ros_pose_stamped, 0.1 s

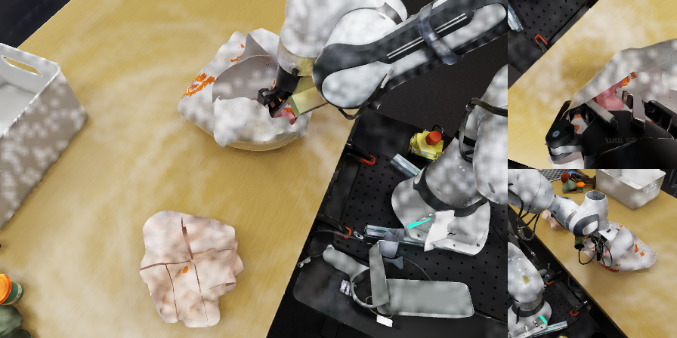R 376 5 59, 8 -1 -100, 59 81 4, 79. Camera 240 437 658, 20 -40 -89, -89 -46 1
pose: {position: {x: 0.3764, y: 0.0052, z: 0.0591}, orientation: {x: 0.311, y: 0.950, z: 0.007, w: 0.038}}
gripper: {position: 0.0794}

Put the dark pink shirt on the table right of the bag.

pose: {position: {x: 0.3841, y: 0.0075, z: 0.0399}, orientation: {x: 0.315, y: 0.949, z: 0.008, w: 0.033}}
